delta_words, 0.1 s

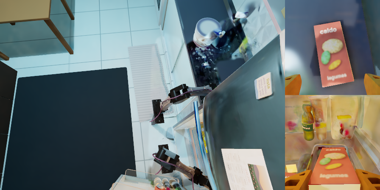R 539 1130 -198, 98 19 -3, -2 -4 -100, 47. L 613 1168 371, 63 78 3, 5 0 -100, 70. Camera 1248, 0 95 31, 100 0 0

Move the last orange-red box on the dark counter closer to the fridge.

R right 4 down 6 near 1 tipaway 1 tipleft 1 close 10 L right 2 down 9 near 2 tipaway 0 open 1
